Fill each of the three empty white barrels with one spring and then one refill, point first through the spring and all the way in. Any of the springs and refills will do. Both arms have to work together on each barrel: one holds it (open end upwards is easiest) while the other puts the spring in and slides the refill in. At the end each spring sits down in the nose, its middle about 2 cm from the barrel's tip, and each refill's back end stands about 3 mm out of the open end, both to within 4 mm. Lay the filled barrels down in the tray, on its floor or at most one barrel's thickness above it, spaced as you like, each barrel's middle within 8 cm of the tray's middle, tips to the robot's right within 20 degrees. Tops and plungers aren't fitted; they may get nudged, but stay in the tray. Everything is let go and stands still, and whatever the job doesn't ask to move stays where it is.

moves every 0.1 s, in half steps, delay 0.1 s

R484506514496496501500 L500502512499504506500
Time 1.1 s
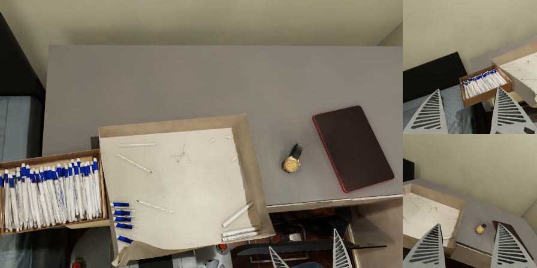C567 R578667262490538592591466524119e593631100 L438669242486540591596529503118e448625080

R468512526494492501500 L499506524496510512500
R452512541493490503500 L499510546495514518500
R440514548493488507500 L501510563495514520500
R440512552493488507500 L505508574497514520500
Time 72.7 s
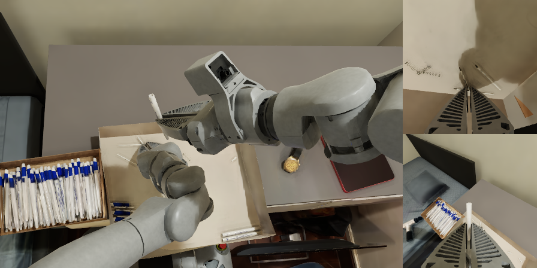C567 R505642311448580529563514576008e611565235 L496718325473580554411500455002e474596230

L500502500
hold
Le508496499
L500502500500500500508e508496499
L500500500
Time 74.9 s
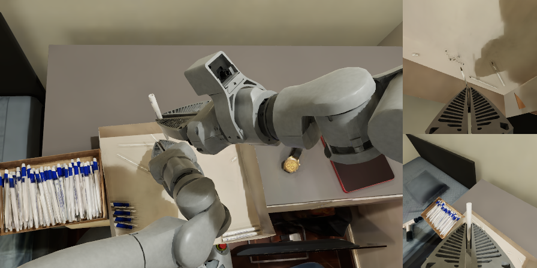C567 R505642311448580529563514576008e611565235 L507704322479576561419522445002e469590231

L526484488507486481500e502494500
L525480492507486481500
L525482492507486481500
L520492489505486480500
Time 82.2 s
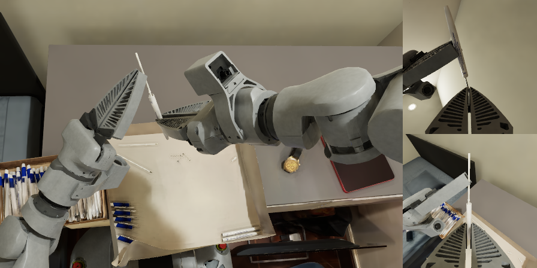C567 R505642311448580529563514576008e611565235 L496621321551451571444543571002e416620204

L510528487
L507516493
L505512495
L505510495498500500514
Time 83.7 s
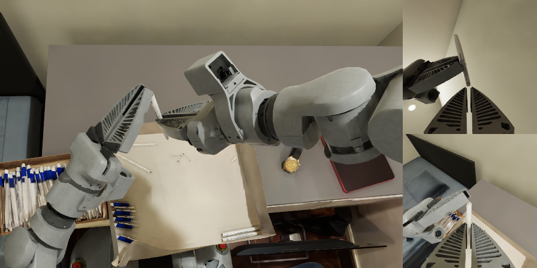C567 R505642311448580529563514576008e611565235 L496625318551451571444544570008e416622202

L466474481
L477484489
L492494497
hold
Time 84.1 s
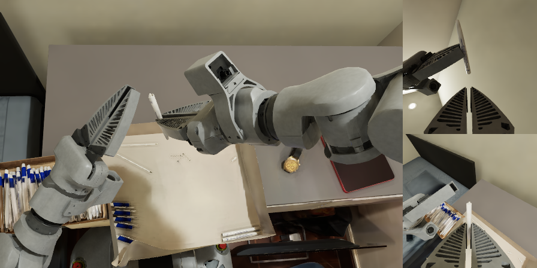C567 R505642311448580529563514576008e611565235 L492622316550451571444544570008e413620200

hold
hold
hold
hold
hold
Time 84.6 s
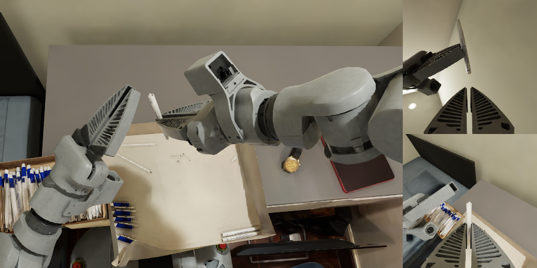C567 R505642311448580529563514576008e611564235 L492622316551451571444544570008e412619199

hold
R508498485501496494500 L491502495497498504500
R517496468500490488500 L481504489495496507500
R535500455501484482500 L477512495491494509500
R544506446499482480500 L478516501488492510500
R550508445499482482500 L481518503490492513500
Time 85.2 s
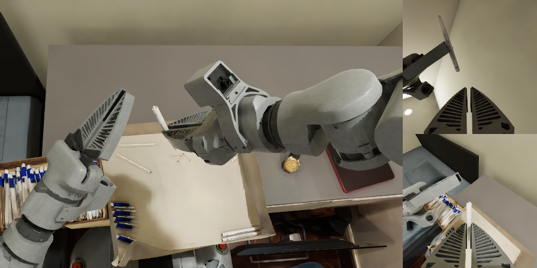C567 R510642302454585524557508582008e611562234 L489625315551459576439545565008e408616196

R555514453499480482500e518502490 L481520507490492513500
R562524463499478482500e517508492 L482524512488490512500
R556530466496480485500 L484522510488492512500
R556538476496480485500 L486520510488492512500
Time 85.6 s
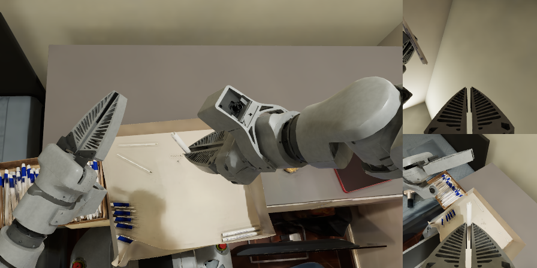C567 R521646294461591517544502590008e614561232 L486630316549470582431544558008e404611194

R558542488496478485500 L484522512488492512500
R554542490496480485500 L486520510490492511500
R547546499498480488500 L486522512490492511500
R544554504498478486500 L488524512488492512500
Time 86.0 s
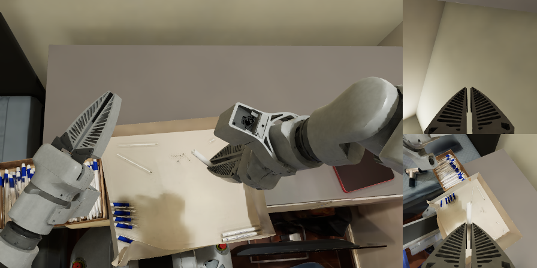C567 R533654293469595510531499595008e615563232 L483635319546481587424542550008e402607191

R540554506498478486500 L488522510488494512500
R533558511498478486500 L486520510488494510500
R530562516500478486500 L484522510488492512500
R528564516500478486500 L487520508490492513500
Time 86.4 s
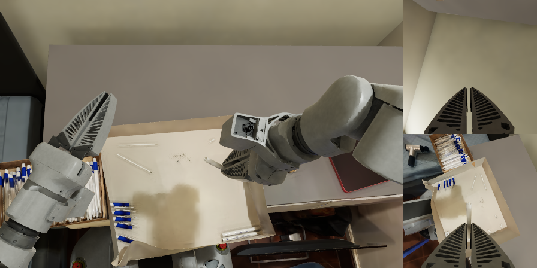C567 R541666296478597506516497599008e613565234 L480640321543493590418539542008e400603190

R522568517500478484500e472532526 L484520510490492513500
R516572518501480482500e463538529 L484522510488492512500
R508570513499482482500 L485520508488494510500
R500572512501480480500 L485518508488494510500
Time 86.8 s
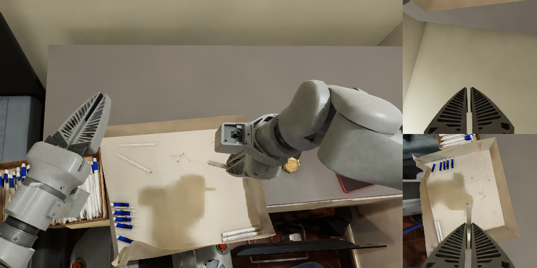C567 R545678301489599505502495600008e606570239 L477644323538503592413535535008e399599189

R498576514503480478500 L480522509486492512500
R495568509503482480500 L483520508488492512500
R487568506503484478500 L481520505488492512500
R481572505504484474500 L479522505486492512500
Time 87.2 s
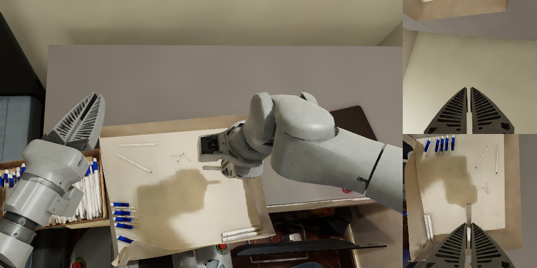C567 R544691303503600507489493599008e595576244 L474649324532514594408529527008e398596188

R484564502503488476500e428548520 L481518505488492510500
R477562495503488476500e423554513 L481516505488492510500
R468566487504490474500 L479520505486492510500
R466558487503490476500 L481516503488494510500e498492498
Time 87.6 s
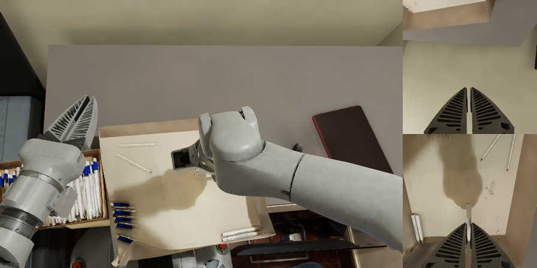C567 R539703304519597511480493598008e579585247 L469654325525526593405524519008e398593188

R468558483503490476500 L477516505486492512500
R468558483505492477500 L470534500482490514500
R476540484502494486500 L484516500489494508500
R488528488501496492500 L488510502491496509500
